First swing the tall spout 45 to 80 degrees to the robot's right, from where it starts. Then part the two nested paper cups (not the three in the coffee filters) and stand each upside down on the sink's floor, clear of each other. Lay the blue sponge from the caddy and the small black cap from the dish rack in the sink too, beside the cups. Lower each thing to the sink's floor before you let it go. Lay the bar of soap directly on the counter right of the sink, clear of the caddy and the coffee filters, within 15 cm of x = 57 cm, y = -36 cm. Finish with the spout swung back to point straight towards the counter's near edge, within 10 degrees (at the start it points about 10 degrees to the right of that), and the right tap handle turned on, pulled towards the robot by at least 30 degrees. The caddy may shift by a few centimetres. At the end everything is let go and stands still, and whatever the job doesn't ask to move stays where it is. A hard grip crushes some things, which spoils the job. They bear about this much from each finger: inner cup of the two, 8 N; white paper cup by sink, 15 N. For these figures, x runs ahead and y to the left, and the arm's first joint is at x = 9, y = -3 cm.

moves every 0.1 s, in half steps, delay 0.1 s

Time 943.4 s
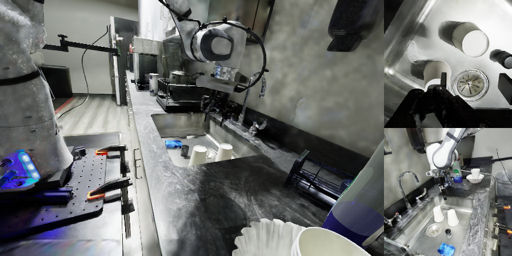C523 R528557397496600499416497555068e442424353

R531462446506536492500
R535460441507538490500
R540460440506542489500
R532462447507538490500
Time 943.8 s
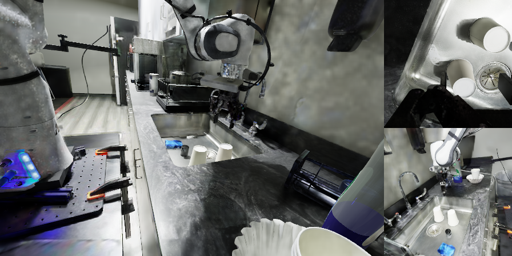C523 R536554388503600501427502569068e442423351

R534462443507540490500
R538460439506542489500
R532464447507536490500
R537462443506538489500
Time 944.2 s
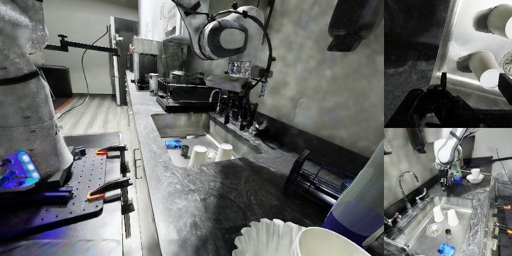C523 R544551380510599502442505581068e442423349

R542462440506540489500
R535464447506536492500
R542462443504538490500
R549460439506540489500
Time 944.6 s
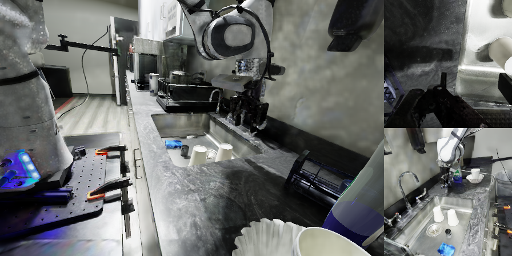C523 R551548371517599501458506590068e442423348

R545464446504536490500
R549464442504538490500
R555466436503540489500
R551472443503534489500
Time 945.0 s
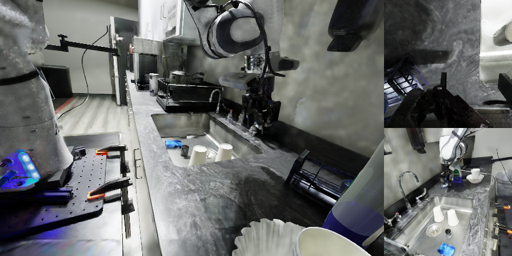C523 R558544363523597500476506597068e442423346

R555474439503536489500
R559476438503540489500
R555478445503536492500
R559478441503536492500
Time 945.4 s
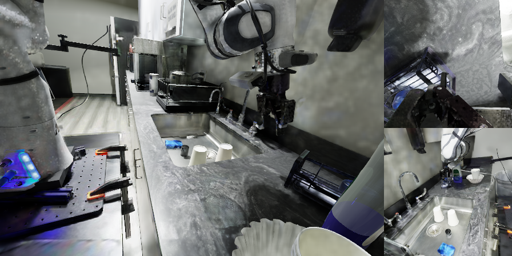C523 R566541355530595497494505600068e444424346

R564478439503538489500
R556480446502534490500
R564490445502528493500
R571500446502524496500
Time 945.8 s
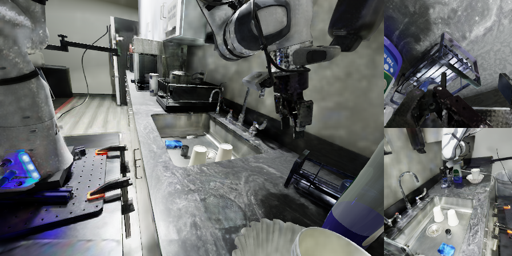C523 R574538346535594493511503599068e447426346

R570504452502522496500
R579516452503516497500
R583524454503512500500
R587528455504508502500
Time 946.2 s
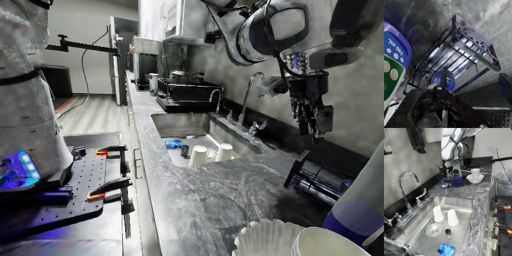C523 R583539339537592489520504598068e453431347

R570524466504506502500
R560524473504502504500
R551520479506500506500
R546514484506498506500
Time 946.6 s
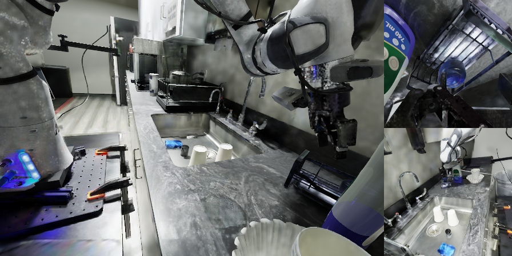C523 R593544333539591487524504597068e461438346

R539512485506498506500
R531510487505498509500
R523508489505498509500
R514504492505498509500
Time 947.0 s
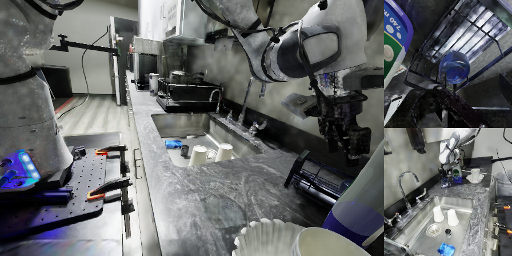C523 R599546331539591487524504597068e466443346

R511502495505498509500
R510502493507498510500
R510502493508498509500
R512504492507498507500
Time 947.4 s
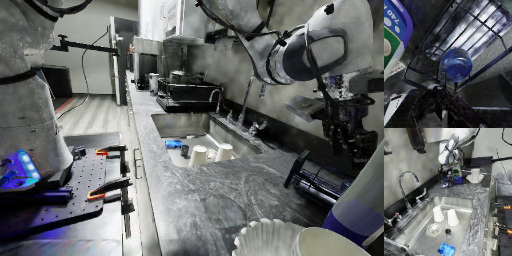C523 R601547330539591487523504597068e468445345

R507502493507498507500
R504500496505498509500
R500498500507498510500
R497496500507498510500
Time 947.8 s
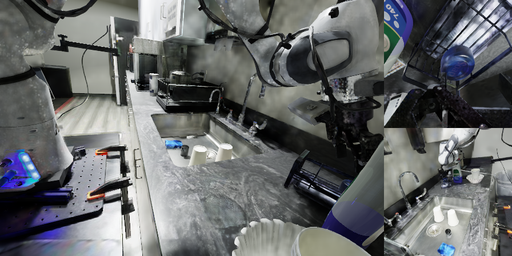C523 R603548329539591487523504597068e469447345

R494496500508498509500
R493496498507498507500
R494496497506498506500
R493498498503500506500
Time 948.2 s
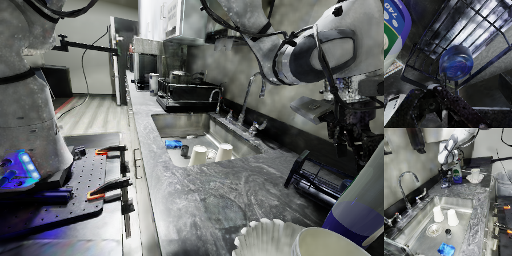C523 R604548329538592488523503597068e469447344

R493498501
R494500506
R496500504
R496500501
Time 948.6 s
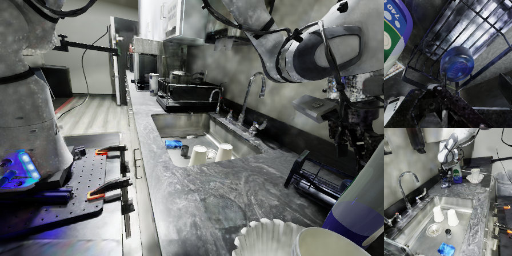C523 R603548329536593490523502597068e469447343

hold
hold
hold
hold
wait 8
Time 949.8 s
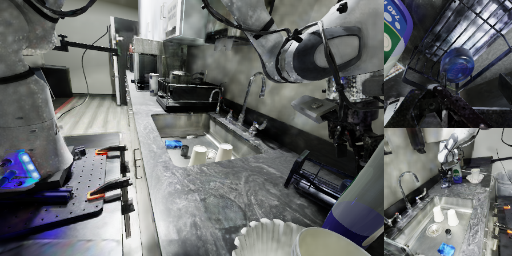C523 R603548329536593489523502597068e469447343

hold
hold
hold
hold
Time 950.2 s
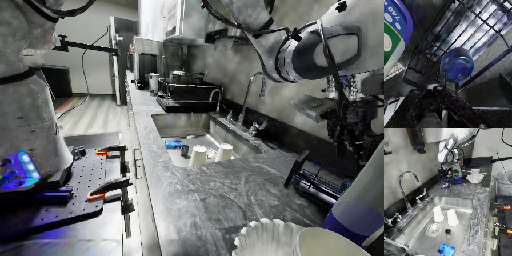C523 R602548329536593489523503597068e469447343

hold
R504514496500498494500
R507526490497498489500
R510536485496496487500
R513542482496496487500
R517540481495496489500
R522536482496494490500
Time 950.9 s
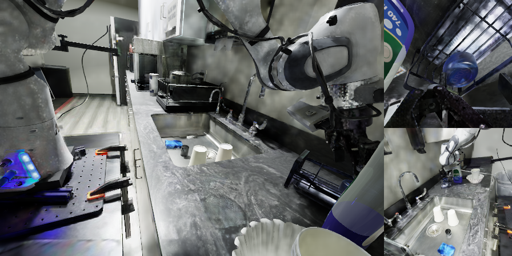C523 R602551327539591489523502597068e469447343

R522532485496494490500
R521524488496494493500
R521522488497496494500
R523520486497496494500
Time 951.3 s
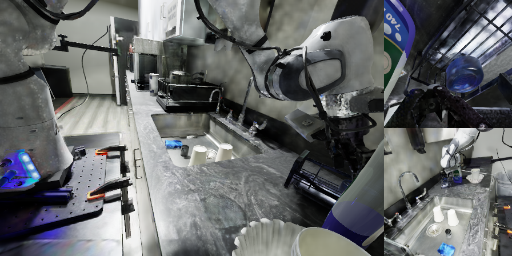C523 R602555326542590488522503597068e470449343

R524522485497496494500
R526522484499496496500
R526520486499496496500
R526514489499494496500
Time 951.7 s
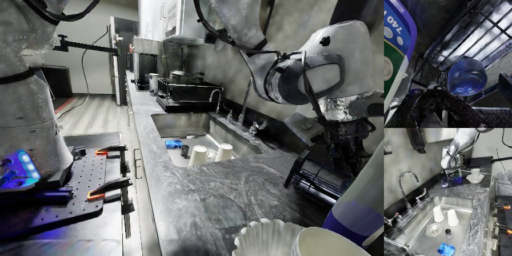C523 R602557325541590487523503597068e471450343

R528510492499494496500
R528508495500494494500
R527508496500496494500
R527510496500496494500
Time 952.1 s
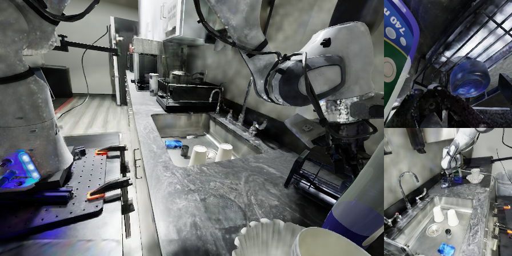C523 R602557324542590487522504597068e471450343

R523510498
R518510499
R511506500
R506500503
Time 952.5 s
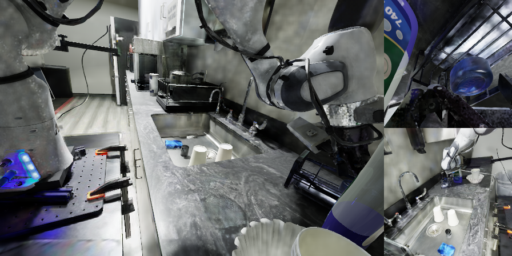C523 R605559323544589487521504598068e473453342

R500496503
R497496503
R496496501
R494498500
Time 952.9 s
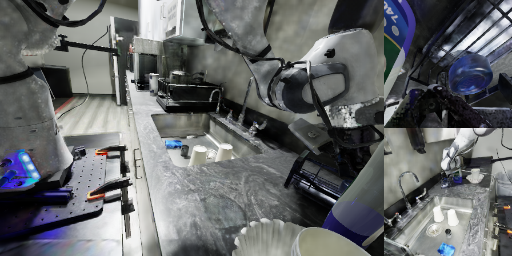C523 R606559324544589488521503598068e473453342

R494498500
R494498500
R494498500
R494498500
R494498500
R494498500
R494498500
R494498500
R494498500
R494498500
R494500500
R496500501
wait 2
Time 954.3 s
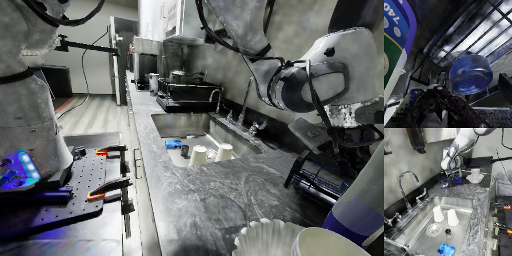C523 R606558324544589488521503598068e473453342

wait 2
R503508500
R509514497
R514522495
R519526493
R523530492
R528530492
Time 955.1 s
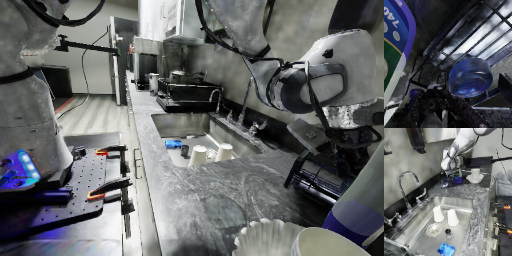C523 R605560324543589488521503598068e473453342

R531526492
R533526491
R534526489
R534526487
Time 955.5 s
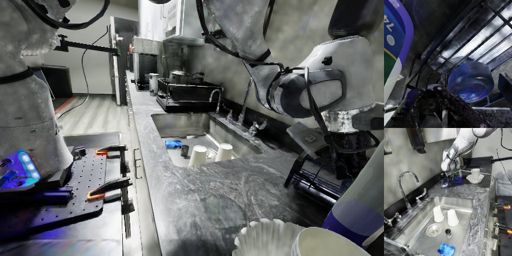C523 R606562324543589488521503598068e474455342

R531522489
R527518491
R524514493
R521512493
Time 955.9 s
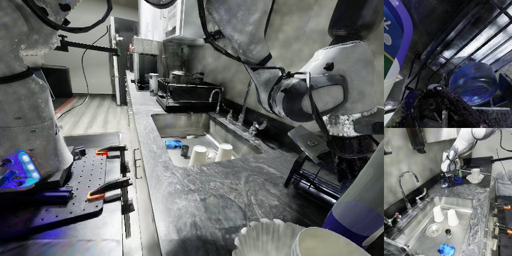C523 R607564323543589487521504598068e475457342

R521510493
R521512493
R520510495
R514508497
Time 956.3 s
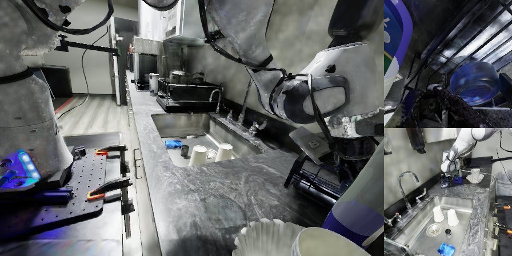C523 R609565323544589487521504598068e476459342

R511502500
R504498502
R500496503
R498494504
